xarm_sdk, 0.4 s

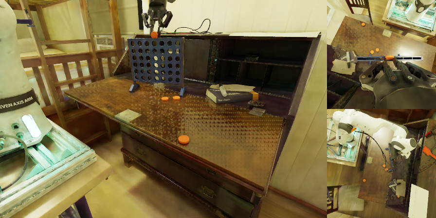R 511 -142 258, -36 -15 -92, -32 95 -3, 30. Camera -79 -630 269, 72 54 -43, 60 -80 -1
arm.set_servo_cartesian([511.4, -141.8, 258.4, -178.4, -22.9, -162.0])
arm.set_gripper_position(294)

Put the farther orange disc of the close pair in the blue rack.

arm.set_servo_cartesian([510.4, -140.7, 258.9, -178.5, -22.6, -161.9])
arm.set_gripper_position(0)
